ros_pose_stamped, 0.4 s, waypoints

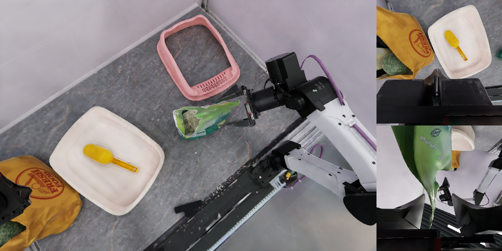R 237 -184 273, 43 76 -49, -90 37 -21, 64. L 362 296 329, 58 -5 -81, -13 -99 -3, 0. Camera 147 -2 801, 21 -16 -96, -62 -78 0
right_pose: {position: {x: 0.2368, y: -0.1842, z: 0.2731}, orientation: {x: -0.522, y: 0.686, z: 0.202, w: 0.465}}
right_gripper: {position: 0.0637}
left_pose: {position: {x: 0.3617, y: 0.2962, z: 0.3294}, orientation: {x: 0.949, y: -0.068, z: 0.308, w: 0.006}}
left_gripper: {position: 0.0000}

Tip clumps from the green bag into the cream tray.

right_pose: {position: {x: 0.2468, y: -0.1907, z: 0.2578}, orientation: {x: -0.526, y: 0.687, z: 0.183, w: 0.467}}
right_gripper: {position: 0.0393}
